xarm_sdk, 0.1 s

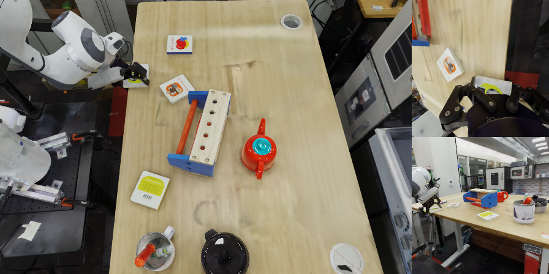R 384 261 -10, 45 -4 -89, -89 8 -45, 86. Camera 588 -392 848, 3 45 -89, 100 -6 1
arm.set_servo_cartesian([383.6, 260.5, -10.1, -153.0, -0.2, -95.3])
arm.set_gripper_position(824)

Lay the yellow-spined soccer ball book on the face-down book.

arm.set_servo_cartesian([381.9, 260.1, -1.2, -152.9, -0.2, -95.4])
arm.set_gripper_position(441)
